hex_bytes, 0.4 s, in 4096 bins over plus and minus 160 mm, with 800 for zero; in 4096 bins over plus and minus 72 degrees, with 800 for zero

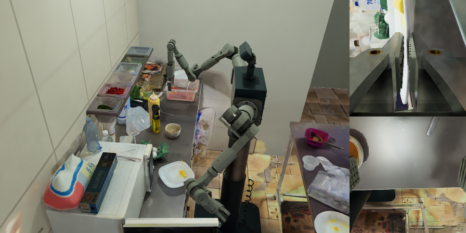R -28 1111 2001, 1 100 2, 17 -2 99, 81. L 69 1348 1269, -59 20 78, 12 98 -16, 4. Camera 1404, 0 56 83, 100 0 0

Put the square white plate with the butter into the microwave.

80080080080080080000086374E78783D803800FFF
